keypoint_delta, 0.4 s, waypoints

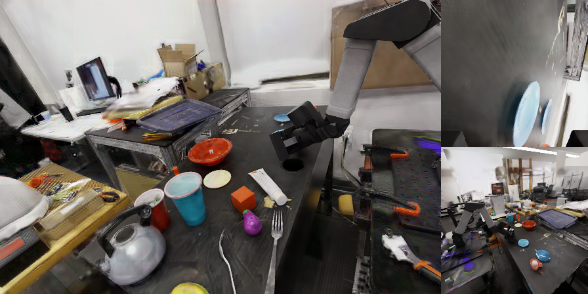R 198 411 726, -30 50 81, -18 -87 47, 34. Camera 439, -11 47 88, 97 22 0

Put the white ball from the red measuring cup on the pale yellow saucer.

R518457497494499495514513497
